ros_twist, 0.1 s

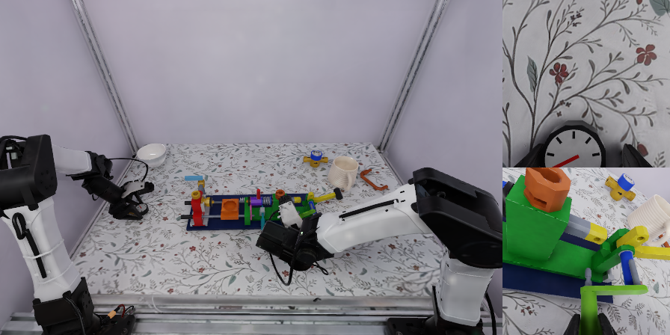R 262 -124 79, 85 -20 -48, 7 -87 48, 12. L 365 415 15, 12 -46 -88, -95 -30 3, 60. Camera -173 6 660, 77 2 -64, 1 -100 -2

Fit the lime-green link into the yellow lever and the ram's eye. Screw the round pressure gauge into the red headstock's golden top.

right_twist: {linear: {x: 0.000, y: -0.009, z: 0.022}, angular: {x: 0.03, y: -0.08, z: -0.06}}
right_gripper: {position: 0.000}
left_twist: {linear: {x: -0.002, y: -0.005, z: 0.037}, angular: {x: 0.67, y: 0.22, z: 0.01}}
left_gripper: {position: 0.060}
